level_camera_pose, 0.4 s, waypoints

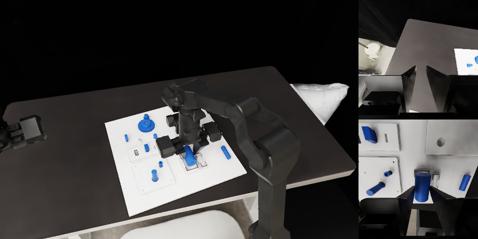R 27 641 466, 0 100 -1, 93 0 37, 30. L -428 507 404, -25 81 53, 90 -1 44, 22. Camera 708, 0 72 69, 100 0 0
R507660367500600499593500537030 L393627351475581553590499544022

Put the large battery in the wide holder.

R507662366500600499592500538023
